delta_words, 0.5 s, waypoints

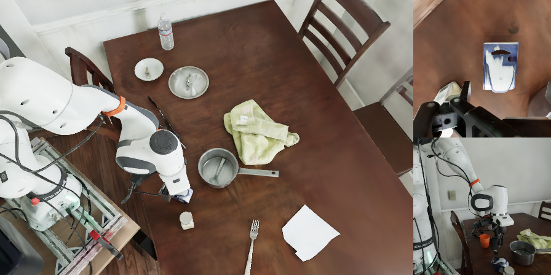R -114 1000 320, -1 100 0, 36 1 93, 88. Camera 1123, 0 89 45, 100 0 0

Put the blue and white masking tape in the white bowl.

R right 5 down 15 near 3 tipaway 0 open 1
